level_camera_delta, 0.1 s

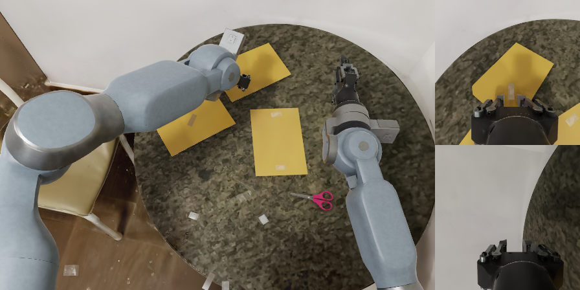R 302 792 572, 11 31 94, -4 95 -31, 33. L 58 888 584, 23 85 47, 90 -1 -43, 27. Camera 910, 0 91 41, 100 0 0

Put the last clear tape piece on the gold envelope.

R500500500500500500501 L494471461495501502502
